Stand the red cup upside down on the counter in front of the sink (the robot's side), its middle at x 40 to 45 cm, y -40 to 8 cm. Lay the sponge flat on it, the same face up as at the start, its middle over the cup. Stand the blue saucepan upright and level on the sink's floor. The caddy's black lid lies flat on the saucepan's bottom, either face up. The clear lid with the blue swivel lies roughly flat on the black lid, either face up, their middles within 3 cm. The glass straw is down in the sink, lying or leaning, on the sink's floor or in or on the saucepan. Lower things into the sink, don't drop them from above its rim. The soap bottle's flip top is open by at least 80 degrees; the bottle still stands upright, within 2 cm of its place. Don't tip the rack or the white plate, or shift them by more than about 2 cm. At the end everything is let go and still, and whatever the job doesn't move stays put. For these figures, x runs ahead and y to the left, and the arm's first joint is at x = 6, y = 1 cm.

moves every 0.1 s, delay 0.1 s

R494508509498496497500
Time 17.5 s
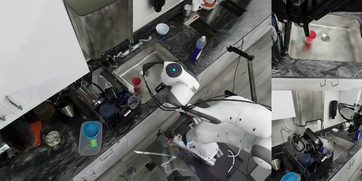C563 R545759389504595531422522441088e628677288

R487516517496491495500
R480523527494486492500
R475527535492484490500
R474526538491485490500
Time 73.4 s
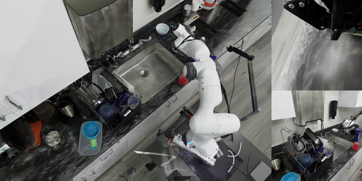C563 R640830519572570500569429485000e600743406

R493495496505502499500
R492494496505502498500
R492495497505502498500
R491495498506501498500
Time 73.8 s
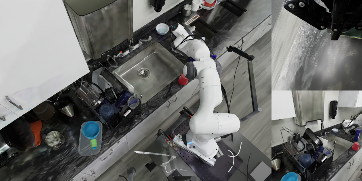C563 R638830518571570500569430482000e600742406

R491496498506501498500
R490496498506501498500
R490496498507501498500
R490496499507501498500
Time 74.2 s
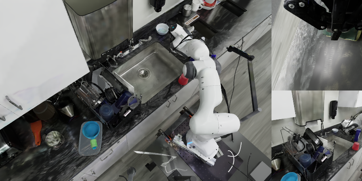C563 R636830518571570501569431479000e599740406

R492496498506501498500
R495498498505500498500
R498501498504500498500
R499502499504500498500
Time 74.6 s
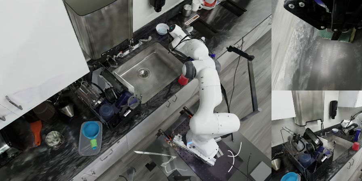C563 R633831518571570502569431476000e598739406

R500504499503500498500
R500505500503500498500
R500506501503499498500
R500509501504499498500
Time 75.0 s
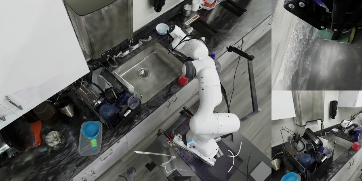C563 R633832517571570501569431476000e598739406

R500511501504499498500
R501510502504500498500
R501508502504500498500
R501505503504500498500
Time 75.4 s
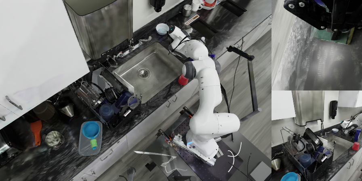C563 R633834517571570502569431476000e598740406

R501504503504500498500
R501504503503499498500
R501504503503499498500
R501504503503499499500
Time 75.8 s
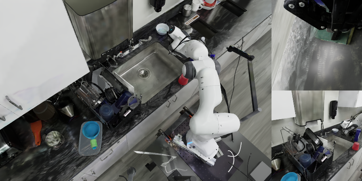C563 R633834517571570502568431475000e598740406

R501503502
R500503501
R500503500
R500503499
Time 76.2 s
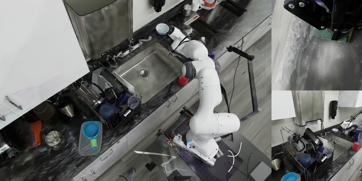C563 R633834518572569504568431474000e598740406

R500503499
R498503501
R496503503500498500500
R494503504
R493503506500497501500
R492504507500496501500
R491504508500496501500
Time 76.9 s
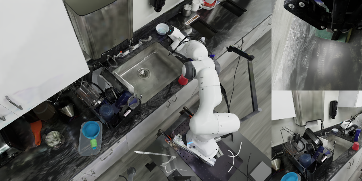C563 R633834518572569505568431475000e597740406

R490504508499495501500
R490504508499495501500
R490504509499495501500
R490504509499495501500
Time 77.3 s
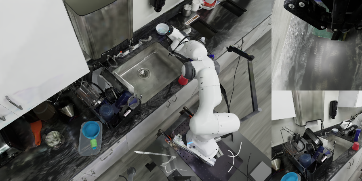C563 R631834520572569507568431476000e597741406

R492504507498496501500
R493504506498496501500
R495504505498497501500
R495504504498497501500
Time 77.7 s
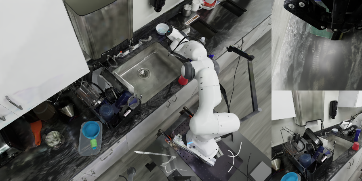C563 R630834521572569509568431476000e596741406

R496504504498497501500
R496504504498497501500
R496504503
R497504503
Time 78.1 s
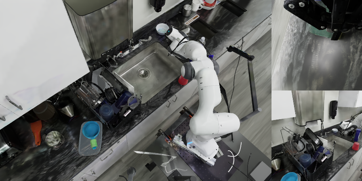C563 R629834521572569509569431478000e596741406

R497504502
R498504501
R498504501
R498504501
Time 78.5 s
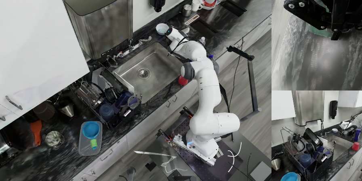C563 R629834522572569509569431479000e596742406

R499496500
R500488499
R505484496498500501500
R511480493496501501500
R520481487492502500500
R528484482489504500500
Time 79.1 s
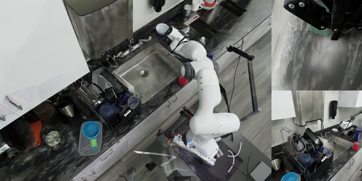C563 R630833522572569510569430480000e597742406

R533486477487505500500
R534488476486506500500
R532490478486506500500
R530492479487506500500
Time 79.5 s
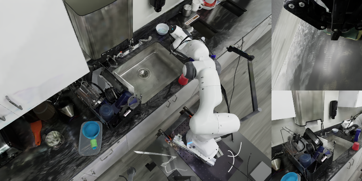C563 R638831518573568501567428485000e599742406

R521494485491504500500
R515496488493503500500
R510496490495503500500
R509495490496503500500
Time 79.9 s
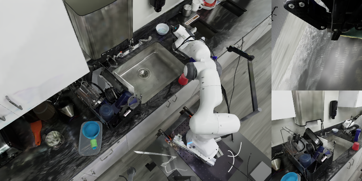C563 R644831515574567495567426489000e601744406

R510494490497503501500
R511495490497503501500
R511495490497502501500
R509498490497502501500
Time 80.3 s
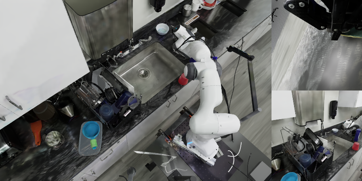C563 R646832514574567494566426489000e602745406

R506500491497502501500
R504501493
R503502494
R503502495
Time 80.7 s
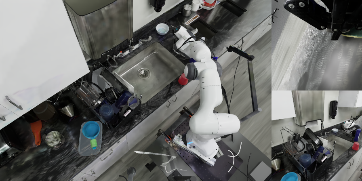C563 R647834513574567493566426489000e602745406

R503502496
R503503496
R503505496
R503505496
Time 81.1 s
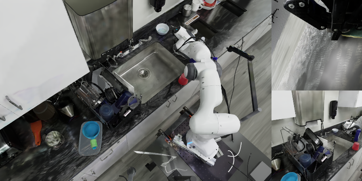C563 R647835513574567493566426489000e602746406

R503504496
R503504496
R502504496
R502504496
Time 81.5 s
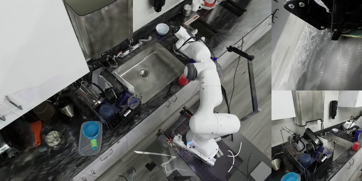C563 R647835513574567493566426489000e602747406

R502504496
R502504495
R502504495
R502504495
R499505498499500501500
R496505500499499501500
R493505503500498502500
R490505506500496502500
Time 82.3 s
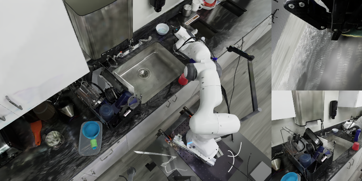C563 R647835513574567493566426489000e602747406

R487505508501495502500
R485505509501495502500
R484505509501495503500
R484505508501495503500
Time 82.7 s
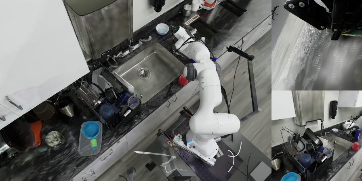C563 R644834516574567496567426491000e601747406

R483505508501495503500
R482505508501495503500
R482505506500495503500
R483506505500495503500
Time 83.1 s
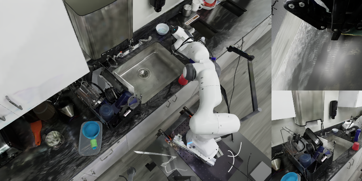C563 R641834519574568501568427492000e600747406

R484506503500496503500
R485506502500497503500
R485506501499497503500
R484506501499497503500
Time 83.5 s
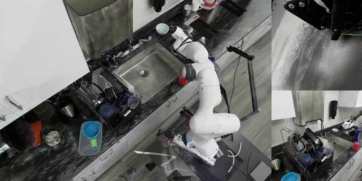C563 R638834520573568503568427493000e599747406

R486506501499497503500
R488506499499498503500
R491506498499498503500
R492506497
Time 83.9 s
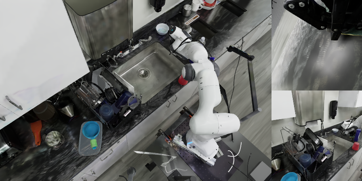C563 R637834521573568505569427494000e599747406

R493506497
R493506497
R493506497
R493506497
R493506497
R487506499499497502500
R480506502499494502500
R475506504499492502500
R471506504498491503500
R470506503498491503500
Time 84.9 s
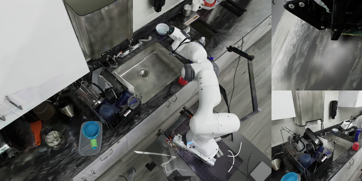C563 R634834524573568509568427497000e598747406

R469506502498491504500
R467506500498490504500
R466506499497489504500
R465506497497488503500
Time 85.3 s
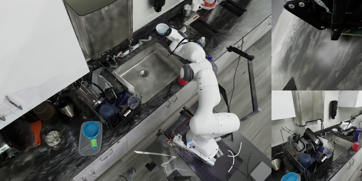C563 R627834527572567516568427503000e596746406

R464506495497487503500
R464506494497487503500
R464507492496487504500
R464507491496488504500
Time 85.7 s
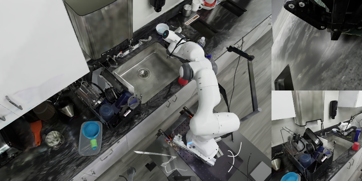C563 R619834530570567526566426513000e594741405

R465507490496488503500
R468503489496489503500e503473497
R471500489496491503500e504473497
R479493488497495504500
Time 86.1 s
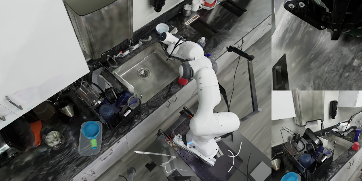C563 R611834531566567533564426521000e593738405

R487487487498499505500
R493483486501507506500
R496479485504513507500
R498478484506520509500
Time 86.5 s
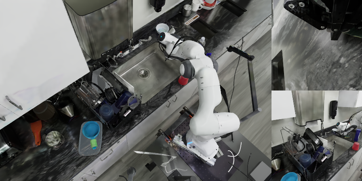C563 R606833531564569534567428521000e593735405

R499478482507525509500
R500479483508527509500
R499479485509528509500
R499481486509528509500
